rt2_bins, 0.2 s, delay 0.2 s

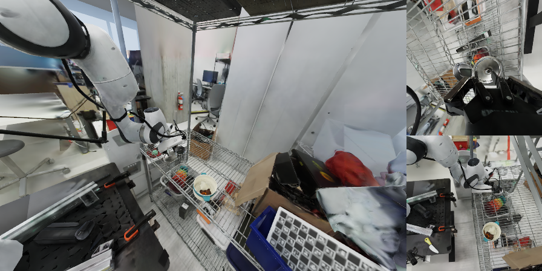R 623 173 57, 31 4 -95, -94 18 -30, 44. Camera 302 -380 576, 65 57 -50, 70 -70 11

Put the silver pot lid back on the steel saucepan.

0 129 128 128 128 128 128 127
